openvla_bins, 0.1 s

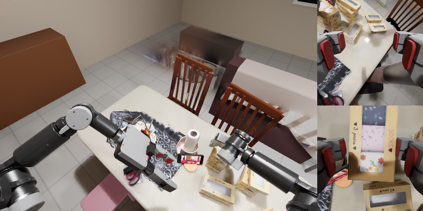R 392 272 942, 20 38 91, 84 41 -35, 106. L 55 281 624, 71 62 33, -6 52 -85, 106. Base. Camera 1048, 0 -66 -75

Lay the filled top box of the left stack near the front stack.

128 127 128 128 129 128 242 128 128 128 128 128 128 255 128 128 128
